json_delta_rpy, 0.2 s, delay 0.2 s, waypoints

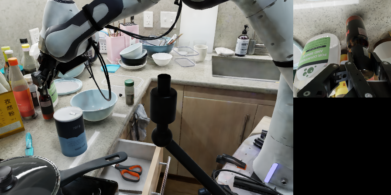R 772 294 142, 39 16 -91, -36 93 0, 33. Camera -28 641 523, 57 -67 -48, -76 -65 0

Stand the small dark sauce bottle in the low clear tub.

{"arm": {"position": {"x": -21.5, "y": -14.8, "z": 93.7}, "rotation": {"roll": -0.2, "pitch": 0.1, "yaw": -0.3}, "grip": 0.01}}
